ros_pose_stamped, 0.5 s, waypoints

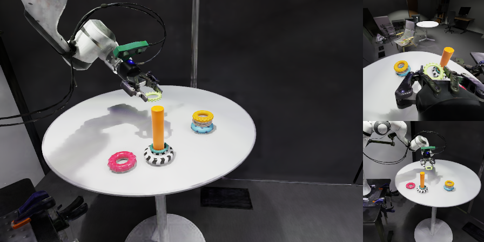R 614 106 185, 13 -86 -49, -99 -13 -3, 66. Camera 184 -486 482, 61 63 -48, 72 -69 0
pose: {position: {x: 0.6140, y: 0.1064, z: 0.1847}, orientation: {x: 0.645, y: -0.575, z: 0.388, w: 0.321}}
gripper: {position: 0.0660}

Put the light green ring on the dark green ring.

pose: {position: {x: 0.5542, y: 0.0021, z: 0.2195}, orientation: {x: 0.618, y: -0.605, z: 0.357, w: 0.352}}
gripper: {position: 0.0258}
